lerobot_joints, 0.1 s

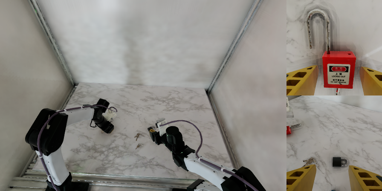R joints 33 70 21 23 0 0, 301 -119 123, 76 47 -45, 52 -85 0, 47. L joints -15 108 64 -35 3 18, 349 193 15, 17 -11 -98, -56 -83 0, 57. Camera -86 -49 825, 67 2 -74, 5 -100 2
{"right_j1.pos": 33.3, "right_j2.pos": 69.9, "right_j3.pos": 20.9, "right_j4.pos": 22.8, "right_j5.pos": 0.0, "right_j6.pos": -0.3, "right_grip.pos": 50, "left_j1.pos": -14.9, "left_j2.pos": 108.2, "left_j3.pos": 64.1, "left_j4.pos": -34.7, "left_j5.pos": 2.7, "left_j6.pos": 17.8, "left_grip.pos": 61}

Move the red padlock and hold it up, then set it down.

{"right_j1.pos": 30.8, "right_j2.pos": 70.2, "right_j3.pos": 20.3, "right_j4.pos": 24.4, "right_j5.pos": -5.5, "right_j6.pos": -24.2, "right_grip.pos": 50, "left_j1.pos": -15.0, "left_j2.pos": 107.6, "left_j3.pos": 64.1, "left_j4.pos": -35.2, "left_j5.pos": 2.6, "left_j6.pos": 17.7, "left_grip.pos": 16}
